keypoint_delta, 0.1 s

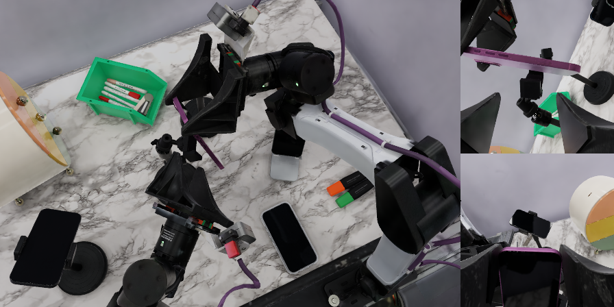R -70 502 250, -90 -22 -37, -43 34 84, 71. L -61 584 185, 38 -12 92, 49 87 -8, 66. Camera 853, 1 94 34, 100 -1 0

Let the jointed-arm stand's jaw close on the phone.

R500501498482516534517490467 L501500500501504500496497501
